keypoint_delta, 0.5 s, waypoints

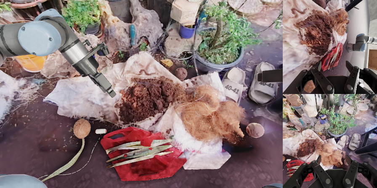R 361 336 225, -1 87 50, 100 -1 4, 88. L -114 541 275, 51 75 -42, 50 -66 -57, 88. Camera 761, 1 89 45, 100 -2 0

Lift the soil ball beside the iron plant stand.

R500500500495500500504500500 L484472558538469532539487508
